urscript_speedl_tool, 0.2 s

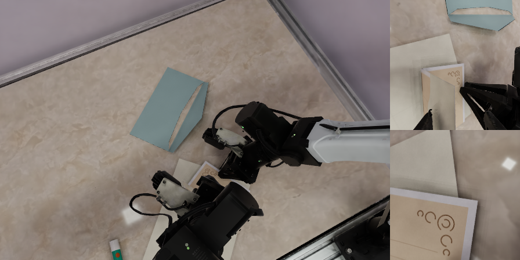R 79 749 186, -59 79 -16, 38 45 81, 15. L 28 668 126, 3 79 61, 49 -55 68, 51. Camera 766, 1 93 36, 100 -1 0

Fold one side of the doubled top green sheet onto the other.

speedl(in_tool([0.000, 0.000, 0.000, 0.00, -0.01, 0.01]), a=5) # right
rq_move(218) # right
speedl(in_tool([-0.028, 0.055, 0.044, 0.03, 0.34, 0.00]), a=5) # left
rq_move(122) # left
